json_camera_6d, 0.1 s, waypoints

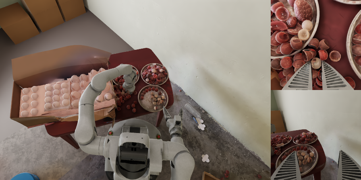R 276 138 1228, 8 -63 77, 100 9 -2, 119. L -58 20 1490, -6 38 92, 87 47 -14, 27. Camera 1328, 2 -50 -87
{"right": {"position": [0.276, 0.138, 1.228], "rotation": [0.056, -0.767, -0.639, 0.995, 0.093, -0.024], "gripper": 0.119}, "left": {"position": [-0.058, 0.020, 1.490], "rotation": [0.490, -0.794, 0.361, 0.870, 0.474, -0.139], "gripper": 0.027}}

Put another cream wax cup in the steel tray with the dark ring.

{"right": {"position": [0.276, 0.138, 1.228], "rotation": [0.056, -0.767, -0.639, 0.995, 0.093, -0.024], "gripper": 0.119}, "left": {"position": [-0.059, 0.016, 1.485], "rotation": [0.485, -0.797, 0.361, 0.872, 0.470, -0.134], "gripper": 0.022}}
